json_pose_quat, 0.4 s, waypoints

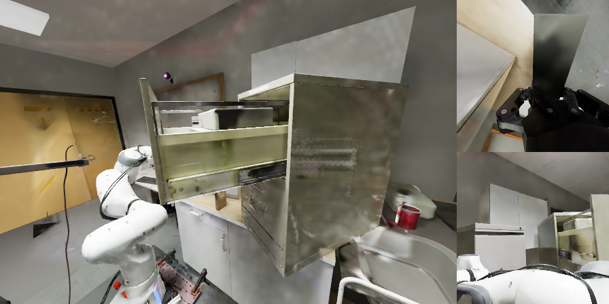R 624 445 193, 18 14 -97, -63 78 -1, 55. Camera -173 -558 651, 81 54 -23, 55 -84 -5
{"arm": {"position": [0.624, 0.445, 0.193], "rotation": [0.107, -0.330, 0.937, 0.035], "gripper": 0.055}}

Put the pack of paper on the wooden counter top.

{"arm": {"position": [0.635, 0.449, 0.142], "rotation": [0.109, -0.342, 0.932, 0.043], "gripper": 0.015}}
